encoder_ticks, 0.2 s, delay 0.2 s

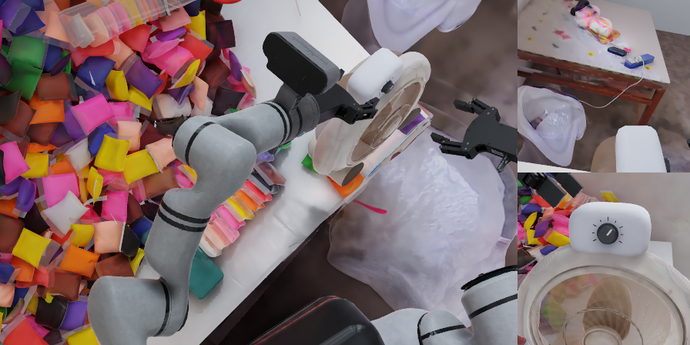R joints -18 101 -24 -101 -91 -105 119, 241 -420 210, 76 30 -58, 38 -93 2, 64. L joints -102 -115 83 45 114 72 -166, 349 -280 318, 6 -75 -66, -96 -22 17, 64. Camera 154 5 1223, 18 -11 -98, -53 -85 0
1838,3197,1775,903,1009,853,3407,64,885,738,2995,2565,3344,2869,160,64

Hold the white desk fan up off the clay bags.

1838,3197,1775,903,1009,853,3407,64,873,733,2994,2535,3340,2851,175,64
